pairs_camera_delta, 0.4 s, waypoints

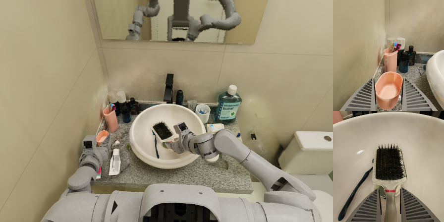R 27 157 1104, -35 10 93, 86 -36 36, 41. L -300 122 1016, -7 -38 92, 100 -5 5, 57. Camera 981, 0 -69 -72

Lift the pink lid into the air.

R: position x=+0 y=-3 z=+0 rotation rx=+0.1 ry=-0.1 rz=+0.1 grip=+2 | L: position x=+2 y=-3 z=-8 rotation rx=-0.1 ry=+0.3 rz=+0.2 grip=-15
